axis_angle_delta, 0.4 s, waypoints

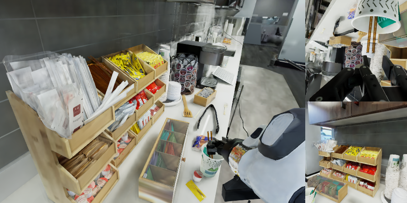R 384 124 179, 41 -79 -45, 85 51 -13, 29. Camera 376 625 559, 42 -77 -48, -87 -50 5

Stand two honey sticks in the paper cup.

position: 0.0 -0.4 5.6; rotation: 0.85 -0.43 0.30 5.2; gripper: 2.9
